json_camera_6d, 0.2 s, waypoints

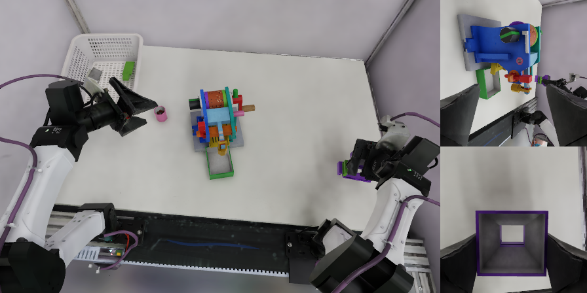R 417 56 783, 12 -26 96, 98 17 -8, 74. L -197 -92 717, 63 -41 66, 51 -42 -75, 84. Camera 829, 1 -46 -89
{"right": {"position": [0.417, 0.056, 0.783], "rotation": [0.145, -0.950, -0.275, 0.982, 0.173, -0.078], "gripper": 0.074}, "left": {"position": [-0.197, -0.092, 0.717], "rotation": [-0.586, -0.808, 0.052, 0.513, -0.420, -0.748], "gripper": 0.084}}

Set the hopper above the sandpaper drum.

{"right": {"position": [0.372, 0.027, 0.771], "rotation": [0.155, -0.964, -0.215, 0.982, 0.173, -0.069], "gripper": 0.033}, "left": {"position": [-0.197, -0.091, 0.717], "rotation": [-0.582, -0.812, 0.049, 0.514, -0.414, -0.751], "gripper": 0.085}}
